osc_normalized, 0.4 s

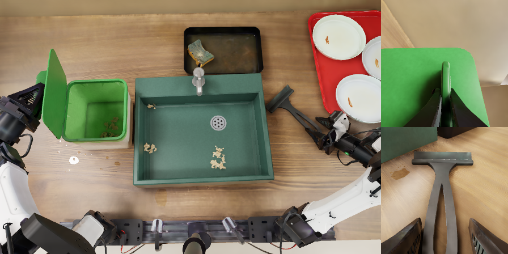R 314 -388 13, 67 61 -42, 68 -74 2, 50. L 329 360 285, 88 -46 -11, 2 -20 98, 9. Camera 30 4 900, 31 1 -95, -2 -100 -1

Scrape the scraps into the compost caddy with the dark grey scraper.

[-0.010, 0.011, -0.001, -0.011, -0.004, -0.001, 0.25, 0.000, 0.000, 0.000, 0.000, 0.000, 0.000, 1.00]
